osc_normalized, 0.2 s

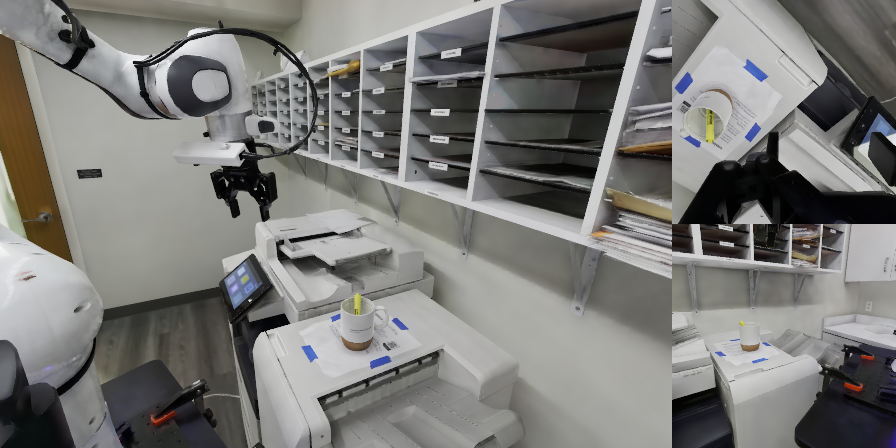R 386 129 380, 15 5 -99, -36 93 -1, 72. Camera 11 -466 592, 70 64 -32, 68 -74 0

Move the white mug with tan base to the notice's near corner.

[0.108, -0.078, -0.126, -0.028, 0.020, 0.154, -0.52]
